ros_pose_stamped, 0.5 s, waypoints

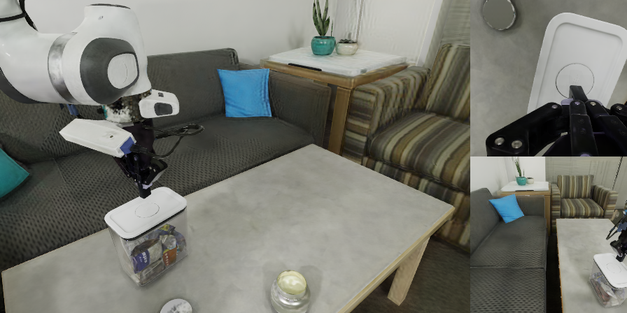R 551 156 213, 0 0 -100, -21 98 0, 0. Camera 301 -335 577, 64 60 -48, 68 -73 -1
pose: {position: {x: 0.5507, y: 0.1559, z: 0.2130}, orientation: {x: 0.104, y: -0.995, z: 0.002, w: 0.002}}
gripper: {position: 0.0000}

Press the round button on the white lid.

pose: {position: {x: 0.5526, y: 0.1607, z: 0.1659}, orientation: {x: 0.104, y: -0.995, z: 0.001, w: 0.001}}
gripper: {position: 0.0004}
